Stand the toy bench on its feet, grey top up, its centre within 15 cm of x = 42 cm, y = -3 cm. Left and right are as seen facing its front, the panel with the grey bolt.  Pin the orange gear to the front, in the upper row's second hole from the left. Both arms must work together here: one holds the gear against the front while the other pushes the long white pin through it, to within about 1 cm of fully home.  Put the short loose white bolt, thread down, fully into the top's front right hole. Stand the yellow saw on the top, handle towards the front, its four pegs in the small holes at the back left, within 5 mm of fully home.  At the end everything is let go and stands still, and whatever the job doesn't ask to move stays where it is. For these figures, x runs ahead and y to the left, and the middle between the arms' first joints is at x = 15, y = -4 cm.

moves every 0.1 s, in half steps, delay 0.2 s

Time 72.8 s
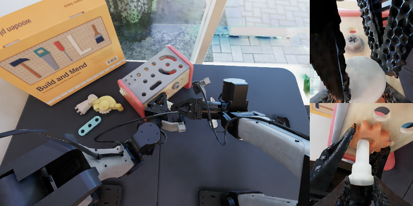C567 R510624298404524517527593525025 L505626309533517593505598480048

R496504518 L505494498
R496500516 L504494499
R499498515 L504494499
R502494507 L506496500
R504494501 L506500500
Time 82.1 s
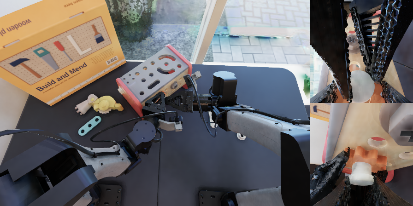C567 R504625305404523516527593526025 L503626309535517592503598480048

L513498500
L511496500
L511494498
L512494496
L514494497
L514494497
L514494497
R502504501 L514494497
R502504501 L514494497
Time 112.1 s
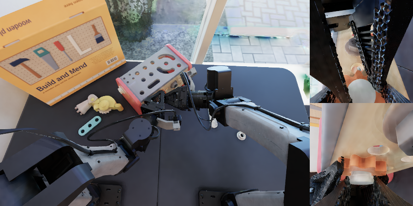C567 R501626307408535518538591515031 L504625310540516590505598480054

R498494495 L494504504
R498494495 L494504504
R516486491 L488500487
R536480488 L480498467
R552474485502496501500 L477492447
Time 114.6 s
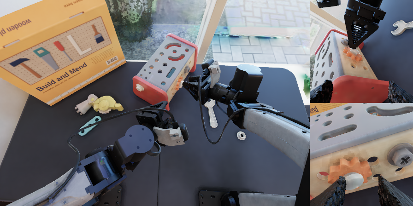C567 R526626325428538559569524569037 L508613292554537576532574441061

R510482512530496487500 L494496504
R502470511535492491500 L499496502
R499476508534490493500
R498478506532488494500
R495474502529488497500
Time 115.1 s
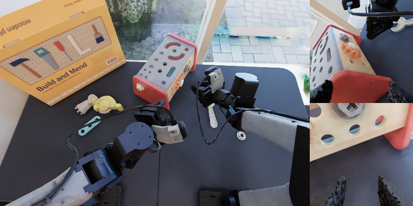C567 R536638328446549568581510557037 L506613292552540575533572439061

R489466500525486501500
R487466495522486504500
R485468495519486505500
R484470492517486506500
R483472489515486505500
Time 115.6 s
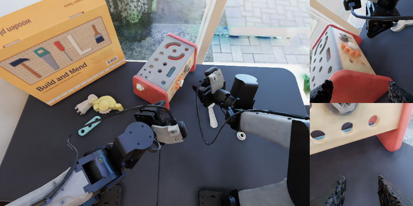C567 R537639330448547572582503558037 L506613292552540575533572439061

R482472491514486507500
R481472493512486507500
R482472496511488506500
R487480495507490505500
R491486497503494503500
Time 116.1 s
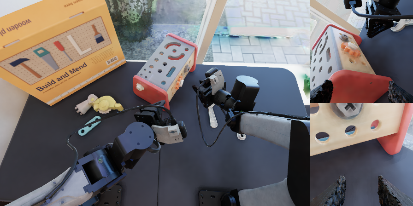C567 R537638329446543572580500560037 L506613292552540575533572439061

R495490496
R498492499
R500494500
hold
hold
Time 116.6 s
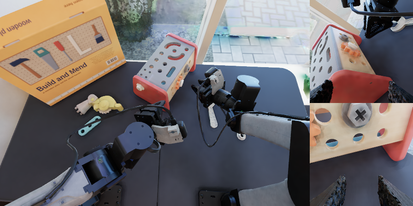C567 R535636329443540571578501563037 L506613292552540575533572439061

hold
hold
R509500522497492501506
R515498546497482501506
R520496569499474502500
R519506573496470501500
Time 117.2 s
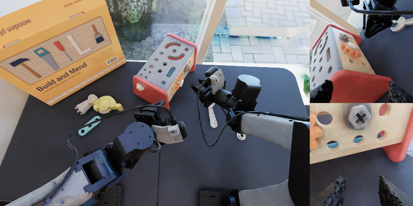C567 R536634330442540571577500564040 L506613292552540575533572439061

R510524555490468503500
R506528543487468502500
R503530522486474503500
R500530517486476503500
R500532513486480503500
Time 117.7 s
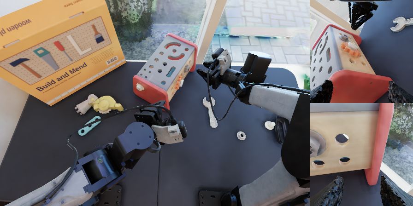C567 R541630345432537563567496574042 L506613292552540575533572439061

R501532520488482504500
R502532513488486504500
R501530509488486504500
R501530509488488504500
R502528511488488504500
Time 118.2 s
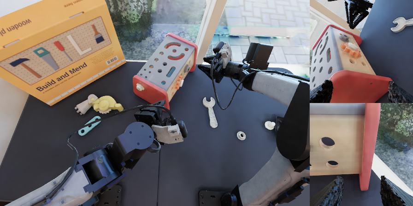C567 R542630350427538556560496580042 L506613292552540575533572439061

R502530511487488506500
R502530511487488506500
R502532507487490506500
R500532500487492506500
R498530495487494506500
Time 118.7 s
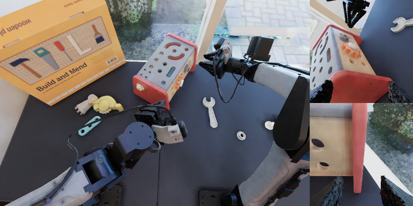C567 R543630353424539552555496583042 L506613292552540575533572439061

R497530497489496507500
R498528499490498505500
R498528499490498505500
R498524499490498505500
R499514497494498504500
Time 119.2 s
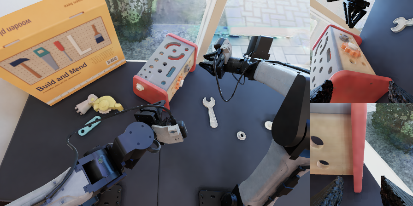C567 R543631353423539550554498584042 L506613292552540575533572439061

hold
hold
hold
hold
hold
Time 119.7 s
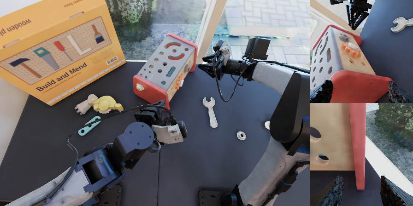C567 R543634353421539548553502585042 L506613292552540575533572439061

R489520507
R479542512
R471558517
R467564520
R461554520
R461542520
R467534522501506496500
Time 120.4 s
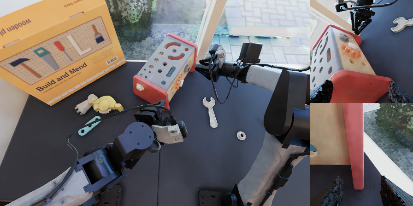C567 R540641355420538547552503586042 L506613292552540575533572439061

R470532523501506496500
R475528521501508496500
R482522521501508496500
R489514519502508494500
R492508516502508494500
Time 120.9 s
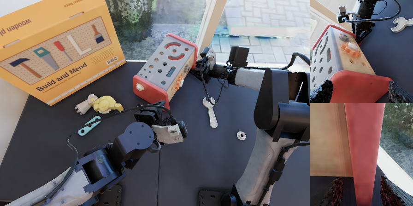C567 R534647357419538546550503586042 L506613292552540575533572439061

R495508513501506496460
R495508513501506496460
R496508511501506496480
R495508509499506497488
R495508509499506497488
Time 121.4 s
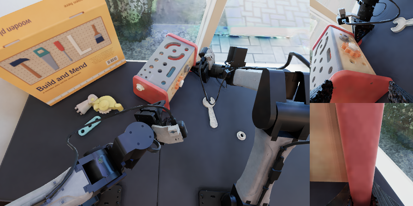C567 R534647358420538547551501586013 L506613292552540575533572439061

R496508505499504497488
R498506495496506499490
R498504482496508499490
R497504473496510499490
R496504464496512499490
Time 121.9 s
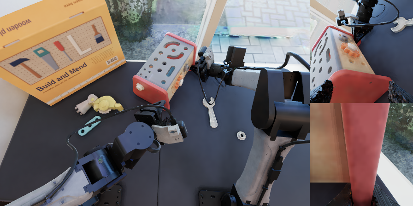C567 R533647359421537549553500585013 L506613292552540575533572439061

R494504457494512498490
R493504455494510498490
R491504454494510498490
R490504452494508498490
R489504449494508498490
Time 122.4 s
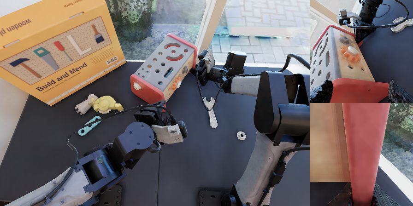C567 R533647356425537555559500580013 L506613292552540575533572439061

R487504448494508498490
R487504447494508498490
R485504446494508498490
R486504444494508498490
R486504444494508498490
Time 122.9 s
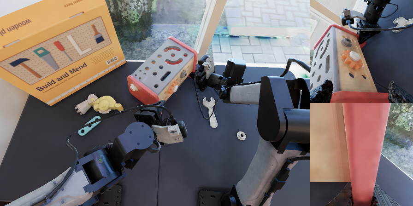C567 R533647350430537561566500575013 L506613292552540575533572439061

R486504444494508498490
R487504448494506498490
R487504453494504498490
R488504462
R490504462494500498490
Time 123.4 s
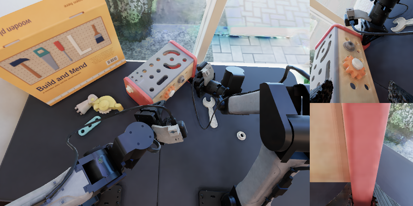C567 R532647343435537566571500570013 L506613292552540575533572439061

R491504461494500498490
R490506456494502498490
R488506455
R490506462
R491506467
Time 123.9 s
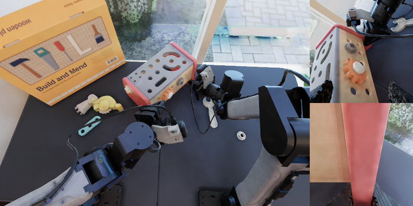C567 R531647341438537569574500567013 L506613292552540575533572439061

R491506471494496498490
R491506471494496498490
R491506471494496498490
R491506471494496498490
R492506474496494499490
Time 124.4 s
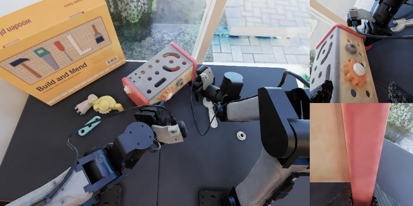C567 R531647340439537570575500566013 L506613292552540575533572439061

R492506480496494499490
R492506487496494499490
R493504489496494501490
R493504491498494499490
R493504491498494499490
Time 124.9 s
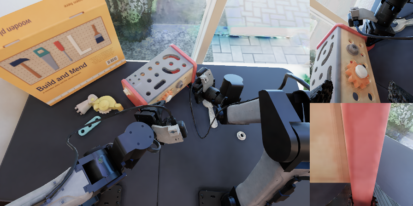C567 R531647337439538570575500566013 L506613292552540575533572439061

R494504494
R494504494
R494504494
R495502496
R497502497
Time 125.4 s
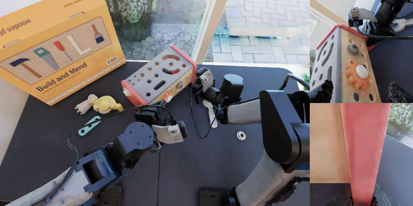C567 R531647337439539569575500566013 L506613292552540575533572439061

R497502497
hold
hold
hold
hold
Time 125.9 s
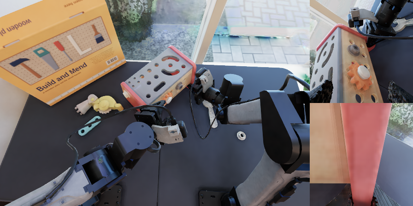C567 R530647336438539568574500568013 L506613292552540575533572439061

R499502502499500502524
R499502502499500502524
R501500503499502502519
R513490517506508500500
R513492517506508500500
R513490517506508500500
R523484506506506500500
R532476494506506500500
R538470482506506500500
R543458475507504498500
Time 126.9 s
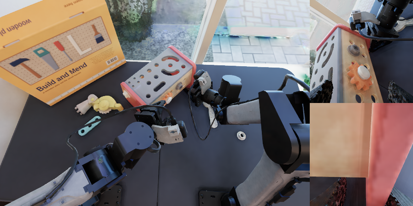C567 R529649334435541564571503570035 L506613292552540575533572439061

R542424477511502498500
R543404475513500498500
R542410466506506496500
R542432455494512492500
R537468445483522488513
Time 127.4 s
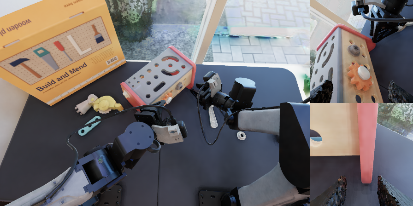C567 R536641328437540567574503568035 L506613292552540575533572439061

R540492442474530484513
R546510442468540482507
R552516444467544480500
R554516445465546479500
R556516444465548479500
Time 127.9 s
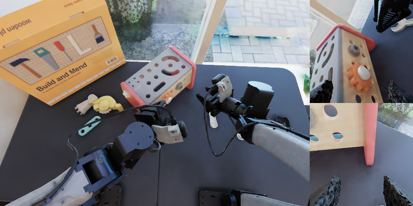C567 R541635318447550569581505559048 L506613292552540575533572439061

R553514441464548481500
R555516437463550480500
R554516439464548481500
R550516444468544482500
R547512451474540484500
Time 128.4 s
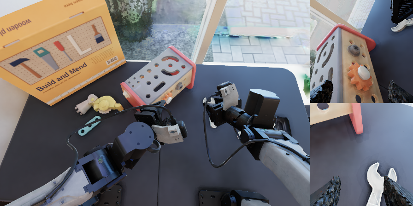C567 R547636307468567567592506538048 L506613292552540575533572439061

R539506467481532487500
R535502474486528486500
R533496480490524488500
R531490484494522487500
R533484486496522488500
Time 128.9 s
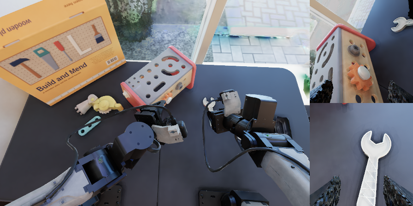C567 R551640299481579559597506523048 L506613292552540575533572439061

R530482487496522488500
R529482489496522488500
R528480493498518489500
R525476501503516491500
R523472508506512489500
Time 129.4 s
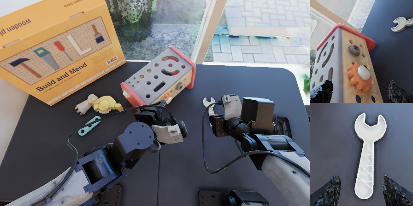C567 R553641294488584553599504516048 L506613292552540575533572439061

R521470512510512491500
R519470513509510493500
R519470513509510493500
R516474514509508493500
R512480513506506496500
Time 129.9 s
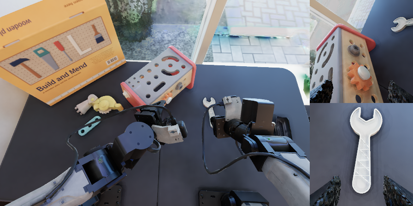C567 R554641293491585553599502512048 L506613292552540575533572439061

R507488509
R502492505
hold
hold
hold
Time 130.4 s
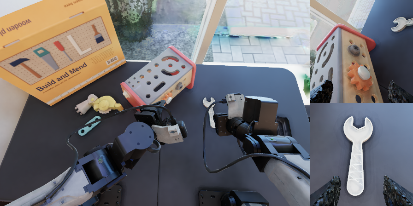C567 R556638295495583555600500509048 L506613292552540575533572439061

R494516511
R489532519500502500500
R484546526
R485556531503504499500
R492552529504506499500
R496552524504504499500
R500548519
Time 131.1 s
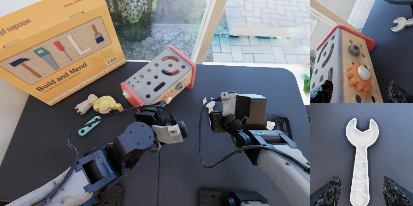C567 R554643298496584554600500509048 L506613292552540575533572439061

R498548516
R499542510
R498536506
R497530501
R498528495
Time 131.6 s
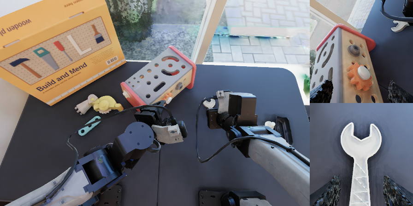C567 R554649303497583556600499507048 L506613292552540575533572439062

R497528490498500499462
R498528489496500499462
R497528486496500501480
R499530485
R498524487
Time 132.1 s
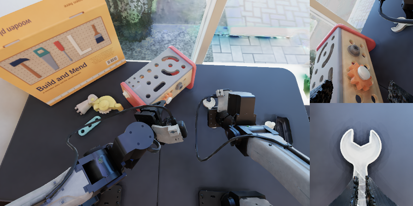C567 R553649305497582557600499507010 L506613292552540575533572439062

R498518489
R495516490494496500500
R494516492492494499500
R491514495492490499500
R488514498490486499500
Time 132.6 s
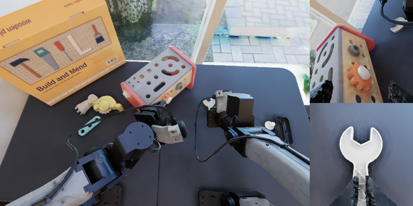C567 R553650305497581559600499507010 L506613292552540575533572439062

R489514496489484500500
R485514499487482500500
R484516498487480500500
R485516495489482500500
R486516491489484502500
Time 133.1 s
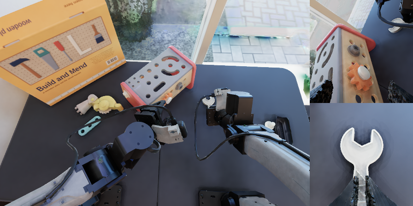C567 R553650308496580560600498510010 L506613292552540575533572439062

R487518489487484502500
R485518488487484502500
R486518486486486503500
R489518483486488503500
R490518481486490503500
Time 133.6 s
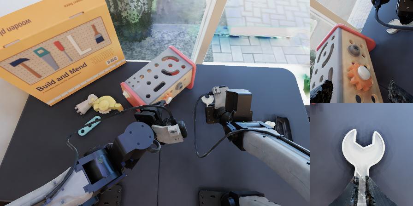C567 R552650309494580560599497514010 L506613292552540575533572439062

R488518481486490503500
R488518481486490503500
R490518481486490503500
R490516481488492504500
R490516481488492504500
R490516481488492504500
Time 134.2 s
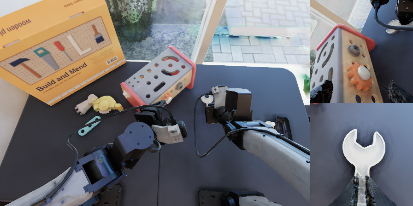C567 R552650310494580560599496515010 L506613292552540575533572439062

R490516481488492504500
R492516480489494502500
R492516480489494502500
R494516481489496502500
R497506490493498502500
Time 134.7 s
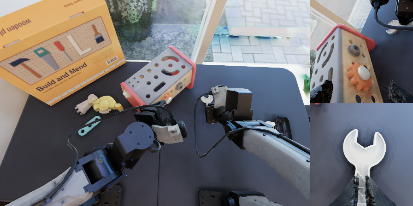C567 R552650310493580560599497516010 L506613292552540575533572439062

R502498501500502500500
R502494501 L509490503486500491500
R501490503 L523480508473500482500
R501476503 L532470511461502473500
R502460505 L538462514453502466500
R508438503503508499500 L538468507449502465480
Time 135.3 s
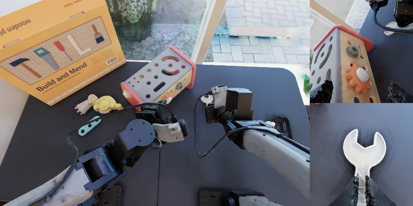C567 R552650310492580560599497517010 L508612293554542573535568435062

R515416501505516498500 L538478501444504467480
R530416504515532495500 L539480497442504466490
R542424513522546493500 L539478499442504466500
R554444511523556489535 L539474499441504464500
R561456507523562489535 L539472499441504464500
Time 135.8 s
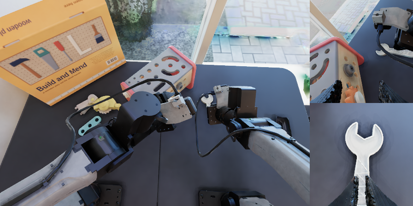C567 R552646306495583555599498512010 L515604297564547561546541421042

R565462502523566489518 L539470497441504464500
R568462501526568488500 L539468497443506465500
R569458503528568487500 L539468497443506465500
R570456502528568487500 L537466498443504465500
R570456502531568486500 L539464497441504464500
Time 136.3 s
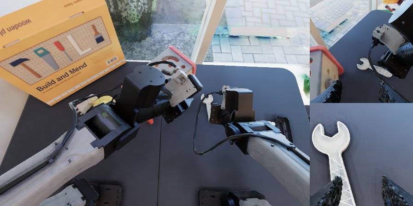C567 R560645304516582555598492482044 L522599300575548546549506413042

R570458500529568485500 L539462499441506464500
R570462495527568484500 L539460499443506465500
R571466492524570485500 L538460501443506465500
R569466491524570485500 L538456501443506465500
R567460496527568484500 L540448506445504463500
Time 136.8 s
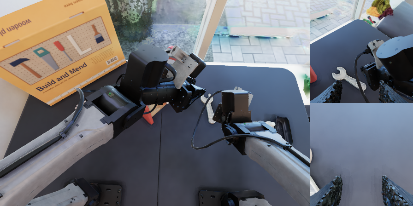C567 R569644301539577550586488450044 L529594302585544530546469416042

R565452502529568483500 L542442509448504460500
R566448505532568482500 L541438510451504459500
R568450501531568479500 L540436512451504459500
R567452496531568479500 L540434514451504459500
R568454493529568479500 L541430515452504457500
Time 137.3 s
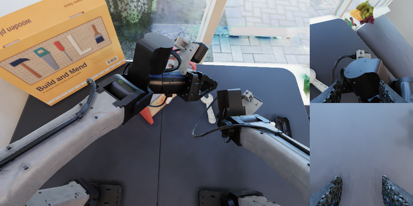C567 R577645298558574535564486424044 L536590304592535517536437432042

R571452492527568478500 L540430514452504457500
R570454489527566478500 L539430516454504458500
R568454488525566477500 L539428516454506458500
R563456484523562477500 L538428514457506459500
R558456487521556476500 L535432510462506463500
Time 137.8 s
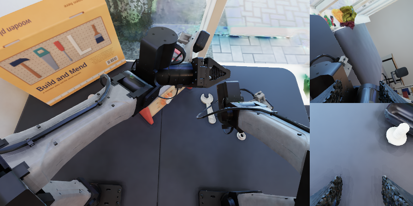C567 R586645296571569516532488406044 L543584307598518510520413455042

R552456487519546477500 L527438508469506468500
R540458489516534478500 L519446505479504475500
R537458492514528479500 L519452500484504479500
R536458496512526479500 L520458499485506482500
R537458496512526479500 L523462500485506482500
